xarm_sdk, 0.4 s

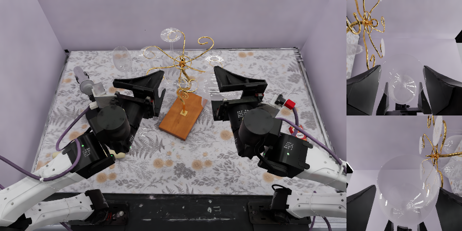R 240 -75 416, 100 9 0, 0 1 -100, 89. L 243 77 413, 96 -27 0, 0 1 100, 68. Camera -169 26 934, 52 2 -86, 0 -100 -3
right.set_servo_cartesian([239.6, -75.0, 416.1, -89.9, 0.5, -84.6])
right.set_gripper_position(846)
left.set_servo_cartesian([243.5, 76.8, 412.9, 89.7, 0.4, 74.1])
left.set_gripper_position(648)

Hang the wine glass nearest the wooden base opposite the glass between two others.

right.set_servo_cartesian([197.6, -89.7, 409.1, -90.4, -1.6, -88.0])
right.set_gripper_position(850)
left.set_servo_cartesian([243.5, 76.7, 412.7, 89.7, 0.4, 74.1])
left.set_gripper_position(516)
